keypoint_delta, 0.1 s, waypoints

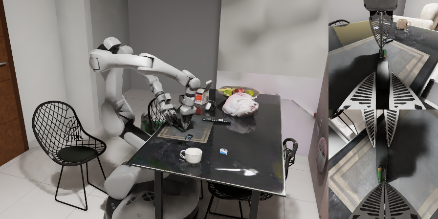R 137 775 1785, -9 98 18, 88 0 47, 0. L 69 793 1898, 39 57 -72, -88 0 -47, 35. Camera 813, 0 34 94, 100 0 0

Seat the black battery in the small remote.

R498502506500500499500500499 L499501500508499504495499498
